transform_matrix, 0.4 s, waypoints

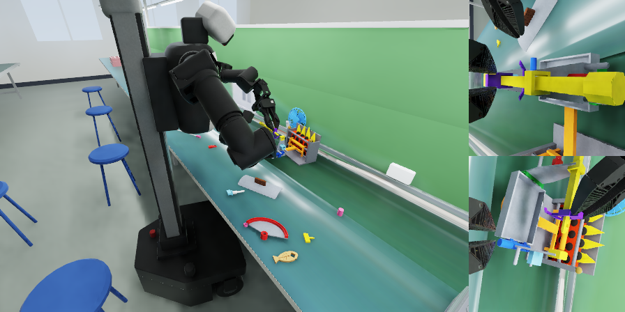R 323 -68 120, 80 25 -54, 36 -93 10, 10. L 407 14 190, 10 -72 -69, 99 14 -1, 16. Camera -78 -940 647, 23 83 -51, 96 -27 0
right matrix: 0.479 0.356 0.802 0.323 0.274 -0.929 0.249 -0.068 0.834 0.101 -0.543 0.120; gripper: 0.010
left matrix: -0.102 0.990 0.099 0.407 0.684 0.142 -0.715 0.014 -0.722 -0.005 -0.692 0.190; gripper: 0.016

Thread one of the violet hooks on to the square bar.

right matrix: 0.478 0.356 0.803 0.323 0.274 -0.929 0.248 -0.068 0.834 0.102 -0.542 0.121; gripper: 0.011
left matrix: -0.102 0.990 0.099 0.407 0.685 0.142 -0.715 0.021 -0.722 -0.005 -0.692 0.190; gripper: 0.000
